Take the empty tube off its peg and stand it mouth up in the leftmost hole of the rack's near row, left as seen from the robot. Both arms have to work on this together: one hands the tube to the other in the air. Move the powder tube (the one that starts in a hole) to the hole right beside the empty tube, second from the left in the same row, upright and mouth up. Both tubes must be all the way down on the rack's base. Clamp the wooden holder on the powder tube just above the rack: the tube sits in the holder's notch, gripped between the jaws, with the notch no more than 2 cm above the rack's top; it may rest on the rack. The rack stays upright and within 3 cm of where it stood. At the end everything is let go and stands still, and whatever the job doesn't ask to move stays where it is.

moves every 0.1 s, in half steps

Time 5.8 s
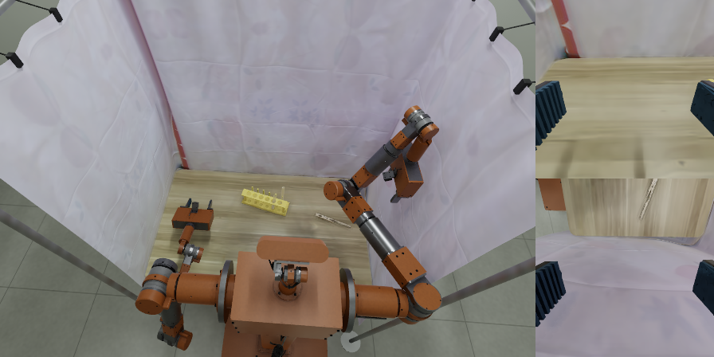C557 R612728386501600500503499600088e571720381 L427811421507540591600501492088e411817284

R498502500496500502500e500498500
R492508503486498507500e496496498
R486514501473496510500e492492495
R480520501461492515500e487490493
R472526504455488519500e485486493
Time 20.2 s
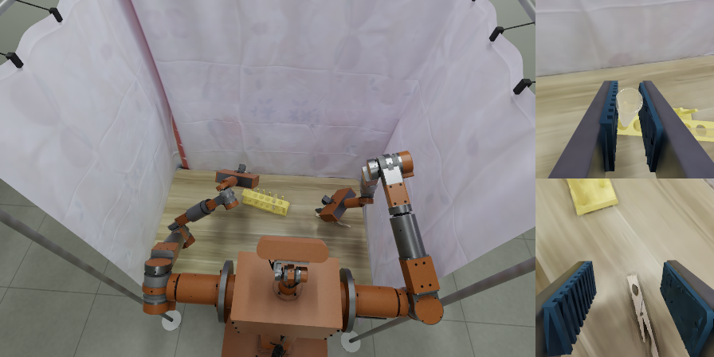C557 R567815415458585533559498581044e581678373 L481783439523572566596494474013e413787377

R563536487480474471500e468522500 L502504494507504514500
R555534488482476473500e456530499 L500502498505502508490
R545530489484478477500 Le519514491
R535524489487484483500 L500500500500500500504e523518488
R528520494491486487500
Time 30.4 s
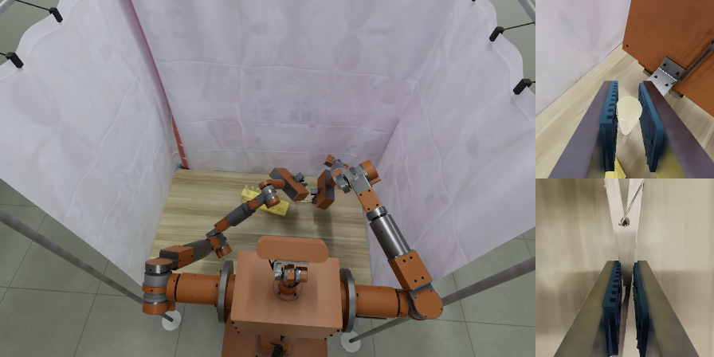C557 R561825428473596503512500599007e565697375 L545790431559568544561499420013e451791369

R490482497 L500500500500500500504
R496478500
R500476500 L500500500500500500490
R502462500e510466493
R500450500e511456489 L500500500500500500504
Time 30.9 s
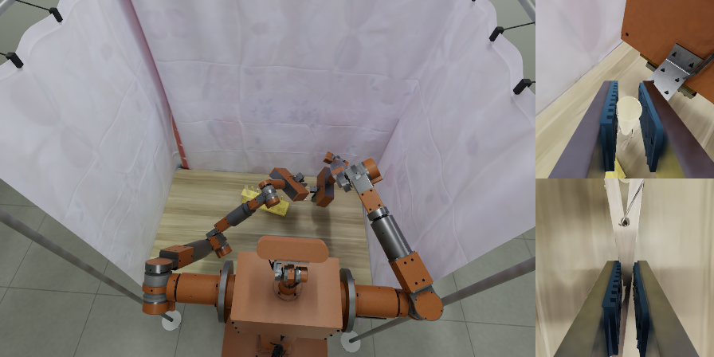C557 R559817427473596502511501599007e564691372 L545790431559568544561499420013e451791369

R500442502
R500442502 L500500500500500500490
R502444502
R500444502 L500500500500500500504
R500454502
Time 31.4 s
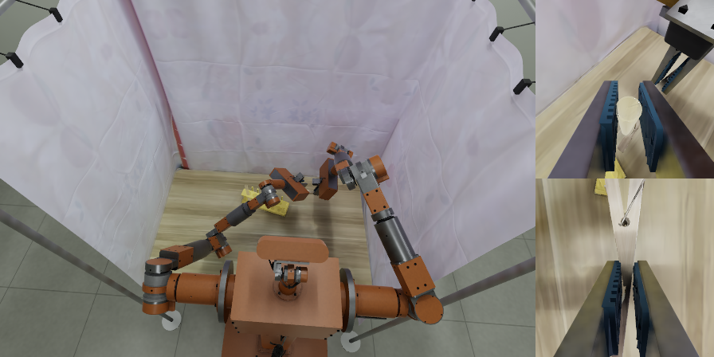C557 R560802428473596503512501599007e564681368 L545790431559568544561499420013e451791369

R500464500 L500500500500500500490
R500482500e510482495
R500496502e512492501 L500500500500500500504
hold
L500500500500500500490
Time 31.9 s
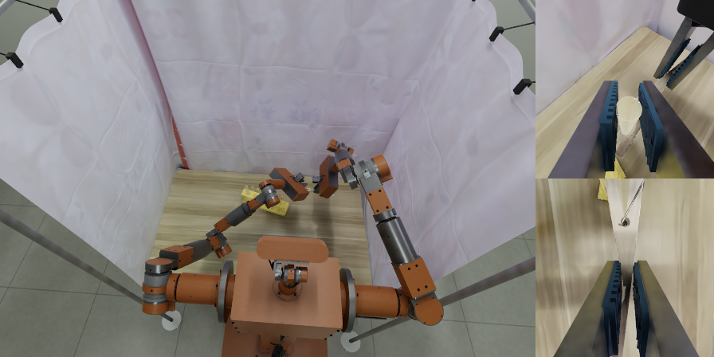C557 R559799427473596503511500599007e565678367 L545790431559568544561499420013e451791369

hold
R500500500500500500528 L500500500500500500504
R500500500500500500527
R500500500500500500519 L500500500500500500490
R500500500500500500506
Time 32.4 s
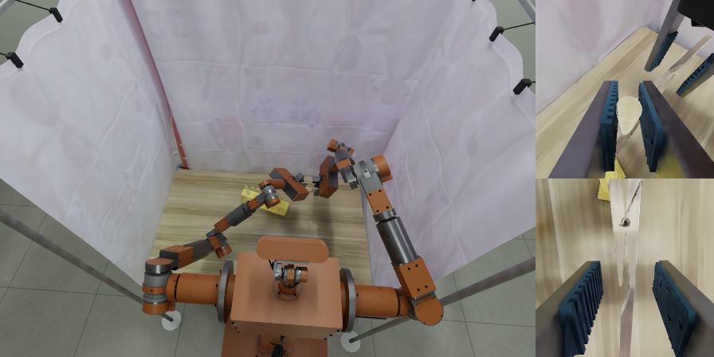C557 R559799427473596503511500599034e565678367 L545790431559568544561499420013e451791369

L500500500500500500504
hold
L500500500500500500490
hold
L500500500500500500504
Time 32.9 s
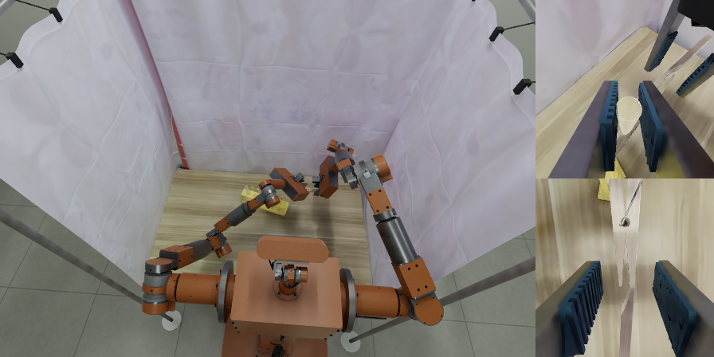C557 R559799427473596503511500599034e565678367 L545790431559568544561499420013e451791369

R502482500
R502464500 L500500500500500500490
R510454499 L480490501
R518450499 L460480503500500500504
R522458498 L438474509500498500500
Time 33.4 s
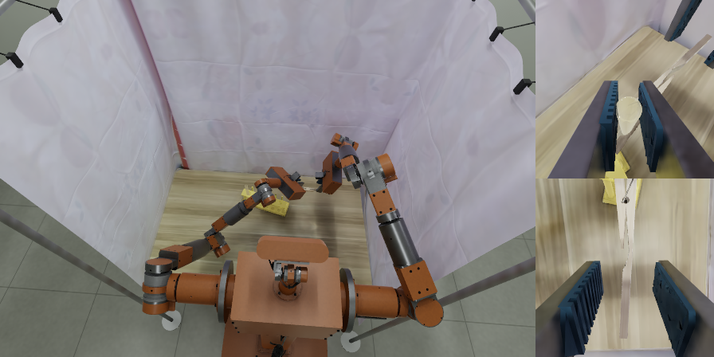C557 R561790427473596502511501599034e566673364 L541788431559568544561499420013e449791370

R522468498 L424470510500496500490
R512484499 L415478512500488498490
R504496502e514490501 L409488513500482498504
Re514492503 L407494511500478500500
L406498509500476500490
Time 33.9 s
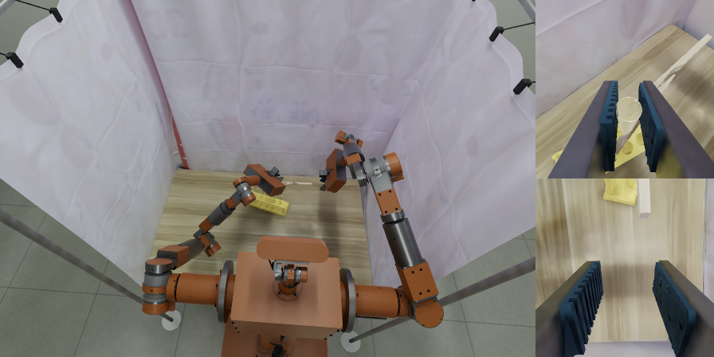C557 R565786427473596503511501599034e569670363 L518782434553568551570499428013e438793371

L410502509500478498490e470524478
L413504510500478498504e472522478
L424506508500480498500
L434508507500484500490
L450508504500488500490
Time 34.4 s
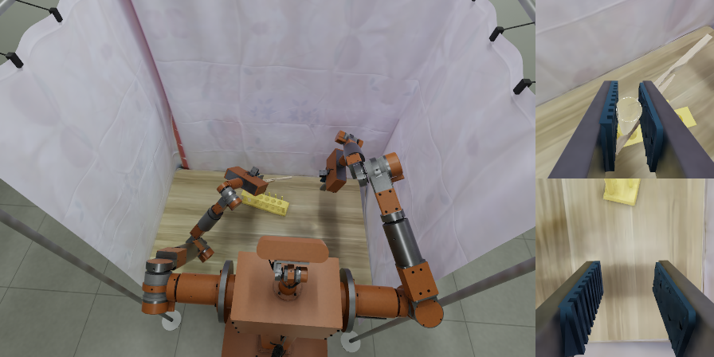C557 R565786427473596503511501599034e569669363 L495783437542567561583498444013e430799366

L462506503500490498504
L480506501
Re510494501 L496502500500498500490
Re510496501
L500500500500500500504
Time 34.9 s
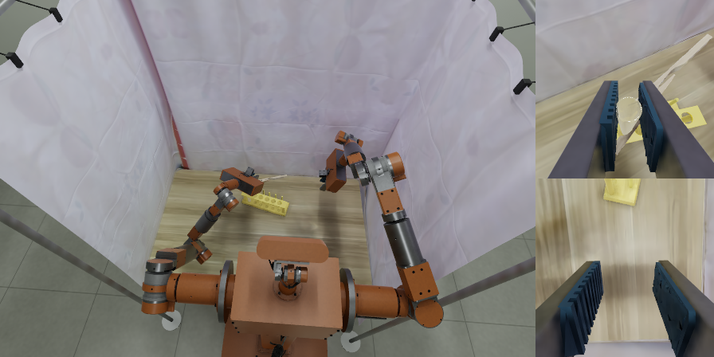C557 R565786427473596503511501599034e570669363 L491784437540567563585498447013e428800364

hold
L500500500500500500490
hold
L500500500500500500504
hold
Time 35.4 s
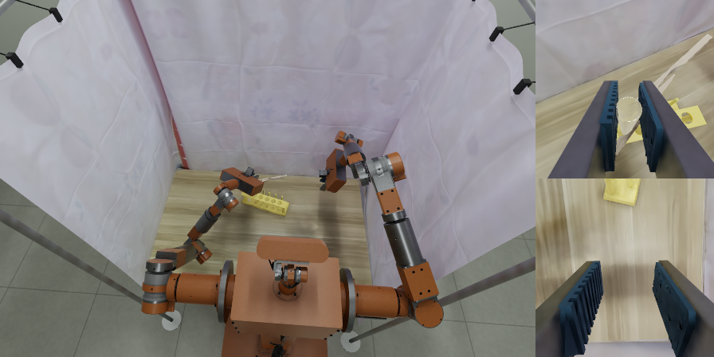C557 R565786427473596503511501599034e570669363 L491784437540567563585498447013e427800364

L500500500500500500490
L498510502
L494520504500500500504
L494526500
L496526500498500500490
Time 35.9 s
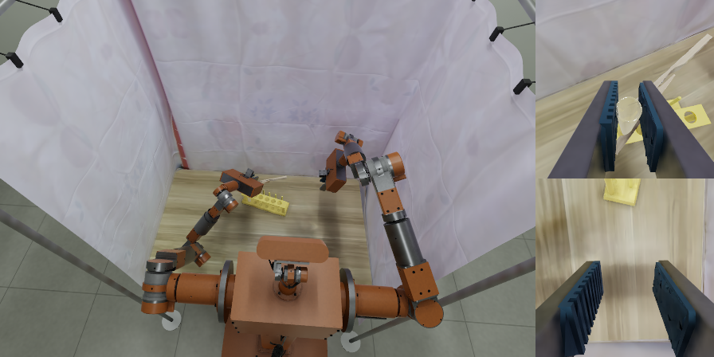C557 R565786427473596503511501599034e570669363 L490787438541567563585497447013e426802362

L500534500
L500542500500500500504
L500550498
L500554498498500504490
L502554498
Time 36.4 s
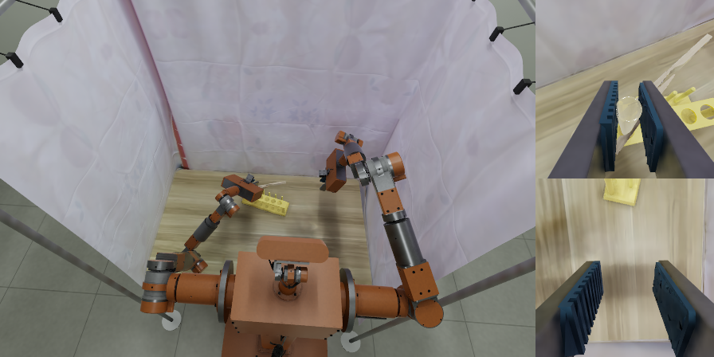C557 R565786427473596503511501599034e570669363 L490799438540567562585498448013e423807355

L502552500500500502504
L500544498
L502532498498500502490
L502524500
L500520500500500502504
